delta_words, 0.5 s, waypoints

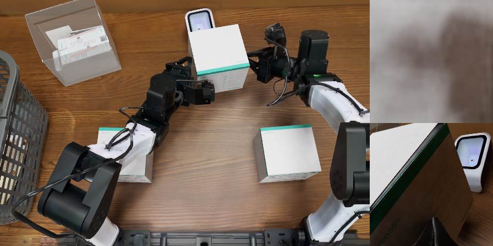R 136 746 444, -78 38 49, 62 45 64, 0. L -19 758 416, 38 36 85, 5 91 -41, 61. Camera 915, -4 94 33, 100 4 0

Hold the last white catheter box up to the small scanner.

R left 39 up 13 near 35 tipnear 5 ccw 9 tipleft 6 L right 28 up 12 near 55 tipaway 2 ccw 3 tipright 4 open 1
